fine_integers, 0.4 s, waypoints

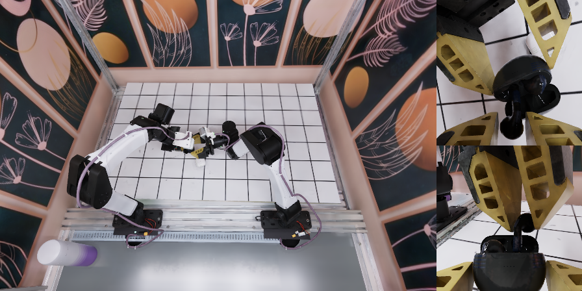R 282 87 104, -27 96 0, 96 27 -2, 50. L 284 125 132, 20 -39 -90, -94 18 -29, 15. Camera -186 -53 947, 49 2 -87, 1 -100 -2
28185,8686,10382,-10147,-13206,-9877,4961,28438,12513,13250,18342,-23467,6840,1502

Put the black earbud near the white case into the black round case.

28185,8685,10377,-10170,-13200,-9895,3686,28974,12260,13076,18605,-23427,7052,1164
